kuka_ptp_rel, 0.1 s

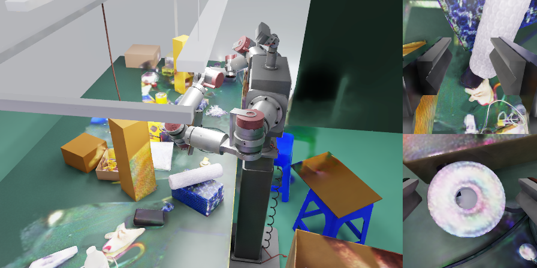R joints 125 -43 -110 -88 78 84 -44, 374 -281 55, 13 49 -86, 97 -25 1, 82. L joints 2 96 -33 -97 -89 135 19, 284 218 262, 14 24 -96, -68 73 8, 36. Camera 62 1369 1151, 11 -82 -56, -99 -14 0

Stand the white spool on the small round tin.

R: PTP_REL {A1 -0.18, A2 -0.12, A3 -0.14, A4 0.35, A5 -0.05, A6 -0.36, A7 -0.39}
R: GRIP(79.1)
L: GRIP(36.5)
